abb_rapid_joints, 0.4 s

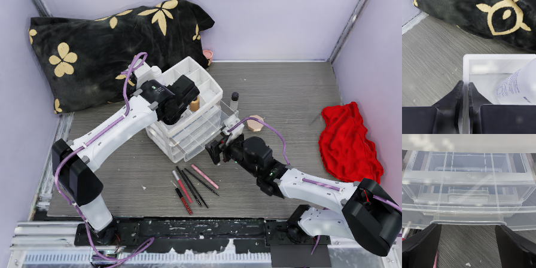R joints 46 67 25 31 5 0, 264 -45 160, 73 65 -20, 67 -74 0, 66. L joints -44 99 98 -77 -68 -78, 342 178 269, 69 62 -38, 67 -74 0, 6. Camera -174 -10 966, 49 1 -87, -1 -100 -1
T_ROB_R: MoveAbsJ [46.3,67.2,24.6,30.9,4.8,0.3], vmax, fine, tool0;
T_ROB_R: g_MoveTo 66.4;
T_ROB_L: MoveAbsJ [-43.6,99.2,97.8,-77.4,-67.7,-78.1], vmax, fine, tool0;
T_ROB_L: g_MoveTo 6.0;

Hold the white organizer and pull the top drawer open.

T_ROB_R: MoveAbsJ [48.3,47.0,16.0,19.3,7.3,0.9], vmax, fine, tool0;
T_ROB_R: g_MoveTo 78.6;
T_ROB_L: g_MoveTo 0.0;
